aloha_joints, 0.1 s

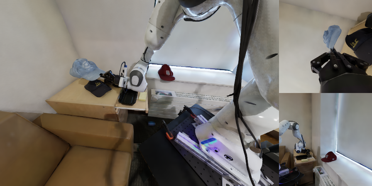R joints 6 46 12 -115 148 104 78, 675 331 196, 71 69 13, 25 -8 -97, 3. Camera 72 400 480, 63 -45 -63, -54 -84 5
[0.103, 0.797, 0.201, -2.003, 2.586, 1.812, 1.369, 0.03]

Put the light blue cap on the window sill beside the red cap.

[0.069, 0.758, 0.199, -2.088, 2.577, 1.766, 1.364, 0.00]
